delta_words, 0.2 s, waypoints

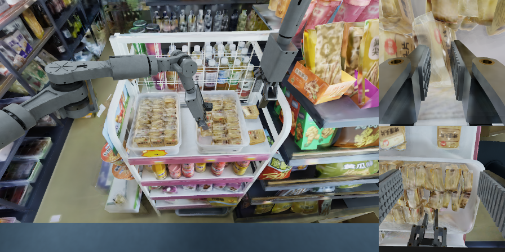R 237 426 458, -2 100 1, 4 1 -100, 67. L 66 601 480, 31 95 -1, -4 0 -100, 17. Base. Head 0 52. Camera 666, 0 79 62, 100 0 0

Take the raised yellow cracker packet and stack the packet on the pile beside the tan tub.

R left 8 up 1 away 1 tipleft 2 open 2 L left 5 up 6 away 1 tipaway 0 close 3 B500500500 E500500
